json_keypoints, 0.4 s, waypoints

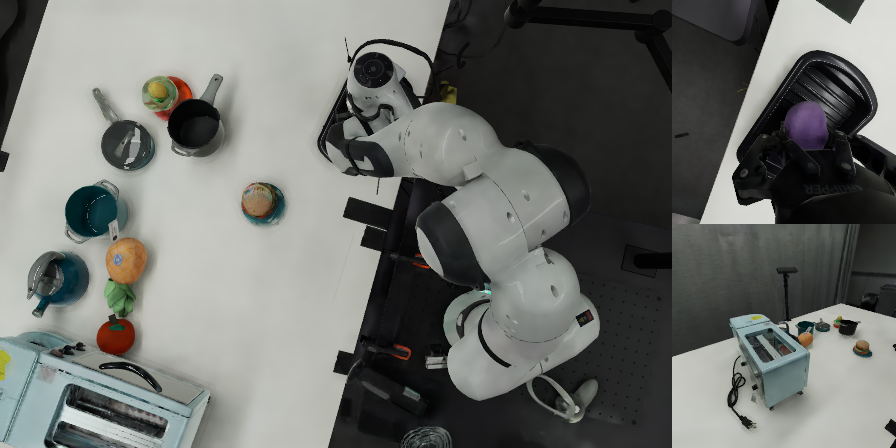R 342 -379 27, -2 2 -100, 91 41 -1, 60. Camera 328 -43 1361, 2 -7 -100, -97 -25 0
{"arm": {"points": [343.5, -381.6, 147.3, 305.1, -396.0, 27.6, 378.1, -362.7, 27.1]}}

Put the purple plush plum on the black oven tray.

{"arm": {"points": [345.1, -383.0, 145.4, 326.7, -391.4, 25.5, 363.1, -374.8, 25.4]}}
